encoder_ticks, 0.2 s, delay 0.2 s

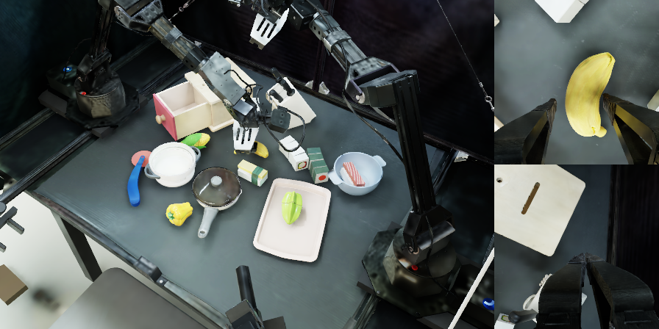R joints -26 34 -46 3 66 -36, 261 111 248, 20 54 -82, 95 10 29, 0. L joints 6 26 6 23 54 -33, 117 27 31, 32 -5 -95, -86 -43 -27, 43. Camera -605 -449 915, 55 37 -75, 57 -82 1
1753,2439,1525,2085,2799,1640,0,2112,2346,2121,2308,2659,1675,43

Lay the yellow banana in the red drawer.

1753,2439,1525,2085,2799,1640,0,2113,2355,2127,2308,2655,1671,44
